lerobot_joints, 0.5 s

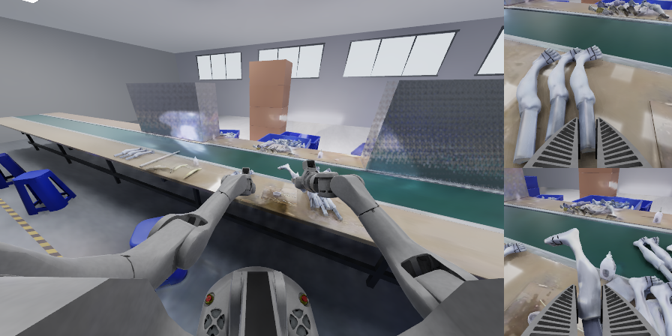R joints -65 -25 -14 -103 46 -52 -27, 493 -225 122, 87 3 -50, 3 -100 0, 34. L joints 46 -5 22 -57 -25 39 25, 553 53 26, 79 -3 -61, -4 -100 0, 22. Base. Camera -242 26 583, 89 0 -46, 0 -100 0
{"right_j1.pos": -65.0, "right_j2.pos": -25.3, "right_j3.pos": -14.1, "right_j4.pos": -103.0, "right_j5.pos": 45.8, "right_j6.pos": -51.9, "right_j7.pos": -27.5, "right_grip.pos": 28, "left_j1.pos": 46.2, "left_j2.pos": -4.9, "left_j3.pos": 22.2, "left_j4.pos": -56.8, "left_j5.pos": -24.8, "left_j6.pos": 39.1, "left_j7.pos": 25.0, "left_grip.pos": 19, "forward.pos": 0.0, "left.pos": 0.0, "turn_left.pos": 0.0}

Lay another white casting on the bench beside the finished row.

{"right_j1.pos": -65.0, "right_j2.pos": -25.3, "right_j3.pos": -14.1, "right_j4.pos": -103.0, "right_j5.pos": 45.8, "right_j6.pos": -51.9, "right_j7.pos": -27.5, "right_grip.pos": 0, "left_j1.pos": 49.5, "left_j2.pos": -5.1, "left_j3.pos": 21.7, "left_j4.pos": -69.0, "left_j5.pos": -25.4, "left_j6.pos": 45.8, "left_j7.pos": 29.6, "left_grip.pos": 0, "forward.pos": -0.2, "left.pos": -0.1, "turn_left.pos": 0.0}
